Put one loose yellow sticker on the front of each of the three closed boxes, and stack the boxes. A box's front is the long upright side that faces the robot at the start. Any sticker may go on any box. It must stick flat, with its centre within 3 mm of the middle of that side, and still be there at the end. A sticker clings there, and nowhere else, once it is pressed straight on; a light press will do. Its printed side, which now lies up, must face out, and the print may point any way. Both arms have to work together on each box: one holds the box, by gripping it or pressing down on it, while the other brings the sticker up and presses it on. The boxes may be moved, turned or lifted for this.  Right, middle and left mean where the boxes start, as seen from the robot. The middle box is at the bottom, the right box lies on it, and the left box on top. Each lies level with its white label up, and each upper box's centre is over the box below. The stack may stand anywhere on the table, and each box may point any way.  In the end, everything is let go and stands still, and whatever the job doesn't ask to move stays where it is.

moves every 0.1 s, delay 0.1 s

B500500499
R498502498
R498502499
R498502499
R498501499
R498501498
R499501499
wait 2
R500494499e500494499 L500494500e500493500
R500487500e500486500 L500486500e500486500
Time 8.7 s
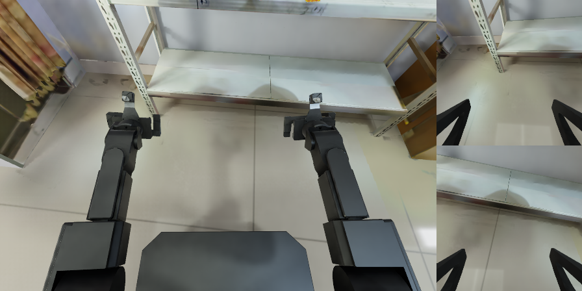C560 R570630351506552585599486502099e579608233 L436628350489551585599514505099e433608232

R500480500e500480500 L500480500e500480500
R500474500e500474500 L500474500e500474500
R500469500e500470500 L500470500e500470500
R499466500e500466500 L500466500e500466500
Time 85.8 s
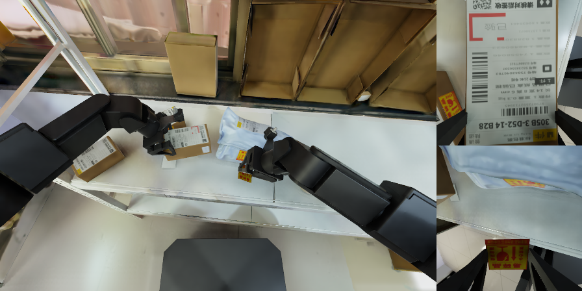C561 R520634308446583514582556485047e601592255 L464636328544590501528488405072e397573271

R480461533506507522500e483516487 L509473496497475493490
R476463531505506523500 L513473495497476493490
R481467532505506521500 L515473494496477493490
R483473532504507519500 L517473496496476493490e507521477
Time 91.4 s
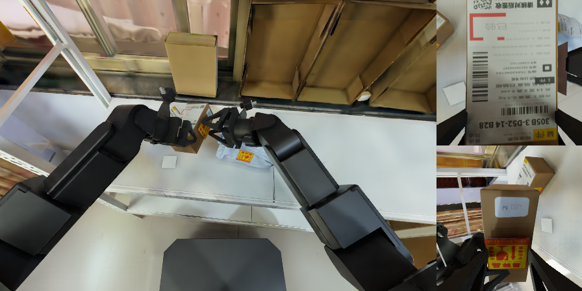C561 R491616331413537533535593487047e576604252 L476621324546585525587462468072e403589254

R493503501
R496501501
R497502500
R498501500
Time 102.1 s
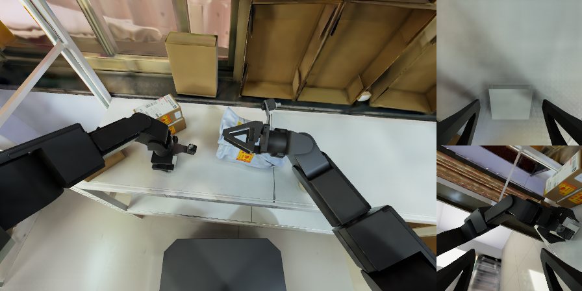C561 R503602315402500518508591542077e590603240 L456664326500600500496500400076e410574283

hold
hold
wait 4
L499500500500500500495
L499500500500500500495
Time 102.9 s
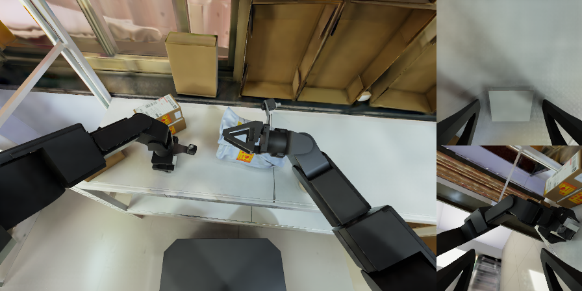C561 R503602315402500518508591542077e590603240 L456664326500600500496500400074e410574283

L500500499500500500495
L500500499500500500495
L500500499500500500495
L500500499500500500495
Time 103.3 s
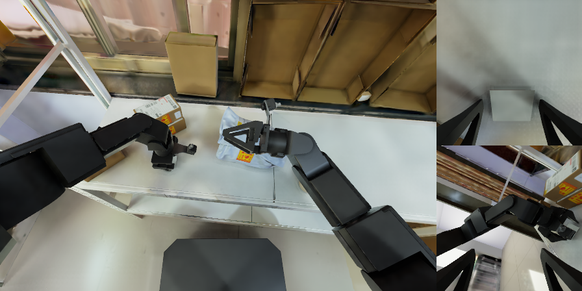C561 R503602315402500518508591542077e590603240 L456664326500600500496500400066e411574283

L500500499499500500495
L501500499499500499495
L500500500500500500495
L500500499500500500495
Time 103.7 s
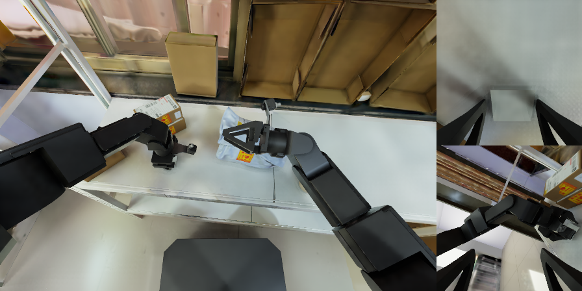C561 R503602315402500518508591542077e590603240 L456664326500600500496500400058e411574283

L501500499500500500495
L501499500500500500495
L501499500500501499495
L500500500500501500495
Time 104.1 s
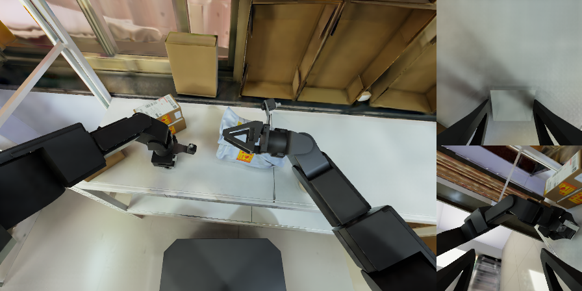C561 R503602315402500518508591542077e590603240 L456664326500600500496500400050e411574283

L499500499500500500495
L500500499500500500495
L500499500500500500495
L500499501500500500495
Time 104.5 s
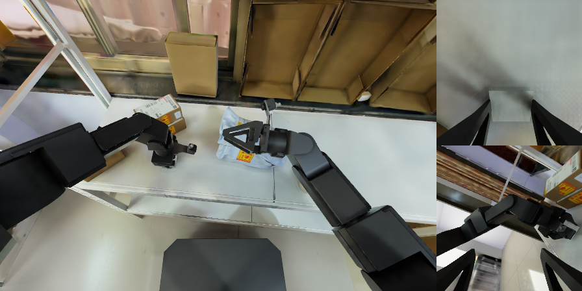C561 R503602315402500518508591542077e590603240 L456664326500600500496500400047e411574283

L500500500500500500508
hold
hold
hold
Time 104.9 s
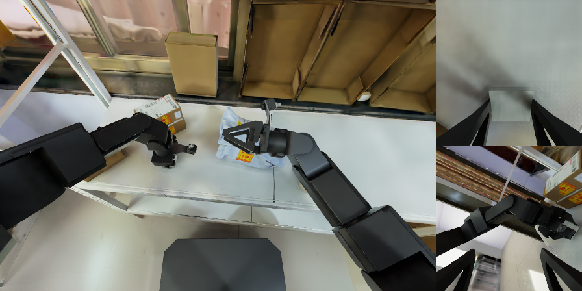C561 R503602315402500518508591542077e590603240 L456664326500600500496500400047e410574283

hold
L500495500
L500490500
L503477498
L505465497
L507454498502501494500
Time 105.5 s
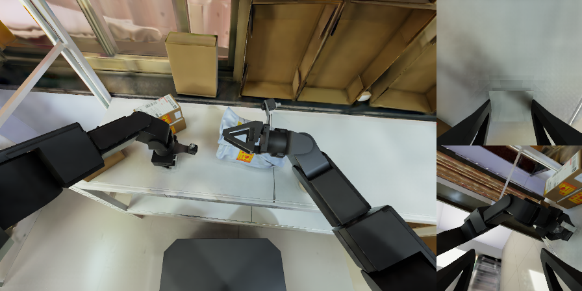C561 R503602315402500518508591542077e590603240 L457658324498600498496498400047e407572281

L510449496503503490500
L509452498505505482500
L509457499506507474500
L504461500505507474500
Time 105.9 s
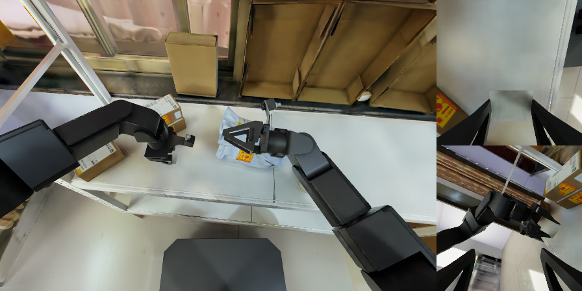C561 R503602315402500518508591542077e590603240 L462641322524597500489503401047e398568277

L505462498504507474500
L508464498505506474500
L510465496504506474500
L511468495503507474500
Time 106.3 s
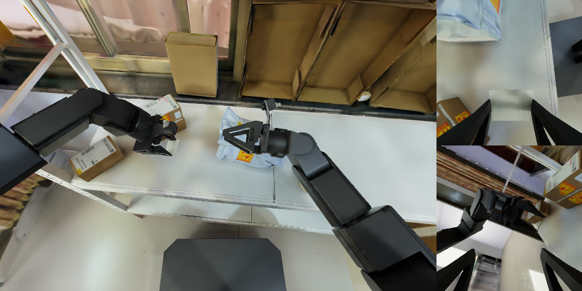C561 R503602315402500518508591542077e590603240 L467626320560580500481514403047e390564271

L512468498504506474500e494504487
L514468498504506474500e497506490
L516470497503506473500
L519472497503507474500
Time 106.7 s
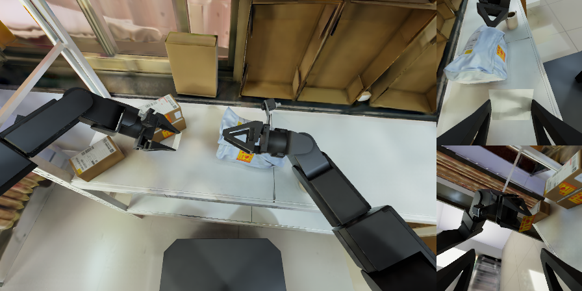C561 R503602315402500518508591542077e590603240 L474614318587549494478526406047e389566268

L520474499503506475500
L522479498502506476500
L523487497502506478500
L520494496501505482500
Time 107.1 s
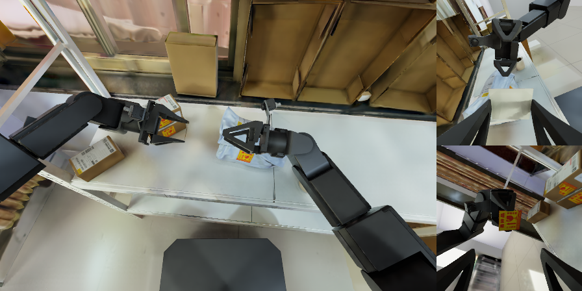C561 R503602315402500518508591542077e590603240 L482602318598515486481539410047e392568269

L518498496500504485500
L518501497500502491500
L519504497499500496500
L515502497
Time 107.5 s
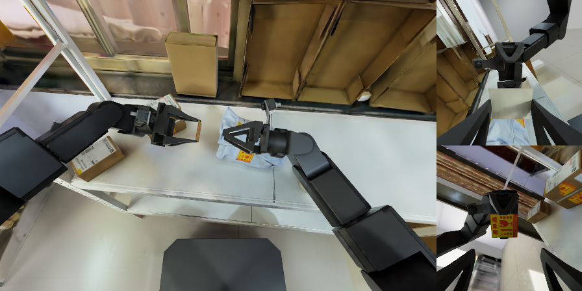C561 R503602315402500518508591542077e590603240 L490601316598501481483543411047e397572271

L510501498
L504499499
L502498499
hold
